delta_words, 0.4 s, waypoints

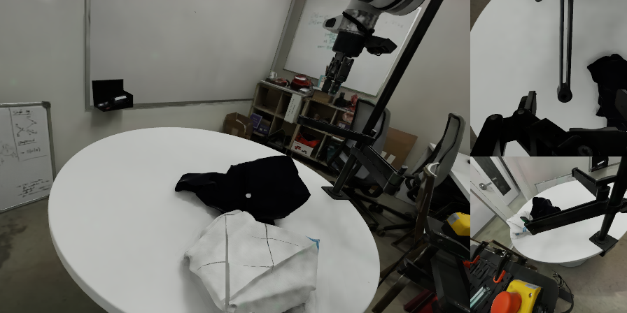R 299 53 723, 0 100 0, -14 0 -99, 87. Camera 381, 11 41 91, 97 -26 0

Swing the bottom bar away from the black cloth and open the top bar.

done
